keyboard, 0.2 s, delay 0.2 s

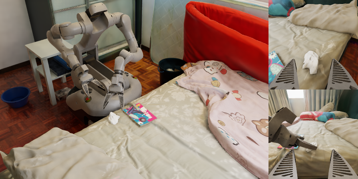R -258 1011 1434, 60 37 -70, -76 1 -65, 119. L -142 1077 1344, -13 64 -76, -99 -1 16, 119. Camera 1550, 0 56 83, 100 0 0

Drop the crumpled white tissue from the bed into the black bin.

L> a2 f12 s8 x2
